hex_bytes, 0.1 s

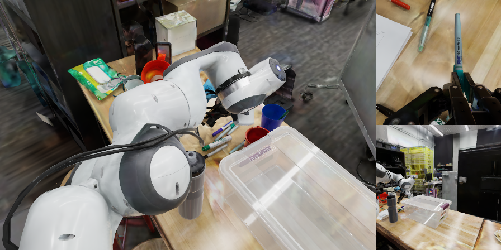R 59 697 672, -50 82 27, 47 -1 88, 12. Camera 772, 0 73 68, 100 0 0

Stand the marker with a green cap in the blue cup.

80D7EA7E07F67F87DEFFF
